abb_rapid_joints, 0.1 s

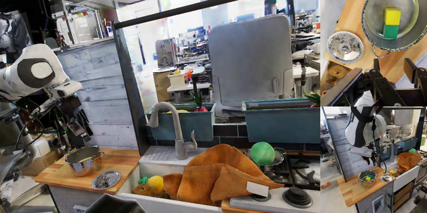R joints 47 61 -35 -87 27 140 67, 687 191 139, 12 -17 -98, 86 51 1, 43. Camera 171 -366 420, 86 41 -30, 37 -91 -18
MoveAbsJ [46.8,60.5,-34.7,-86.6,26.9,139.9,66.8], vmax, fine, tool0;
g_MoveTo 43.4;

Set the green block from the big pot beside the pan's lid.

MoveAbsJ [45.5,67.4,-34.1,-77.5,27.1,136.0,72.9], vmax, fine, tool0;
g_MoveTo 43.1;
